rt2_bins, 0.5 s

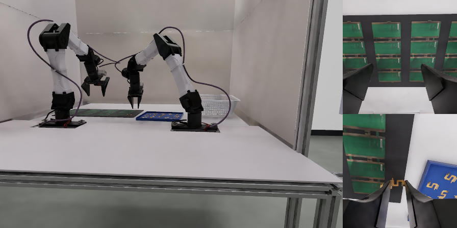R 287 34 50, 38 6 -92, 9 -100 -3, 27. L 334 289 118, 52 -1 -86, -2 -100 0, 94. Camera -890 -273 226, 98 8 -18, 8 -100 0

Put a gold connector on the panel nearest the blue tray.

0 133 141 123 127 128 121 201 128 128 128 128 128 128 0
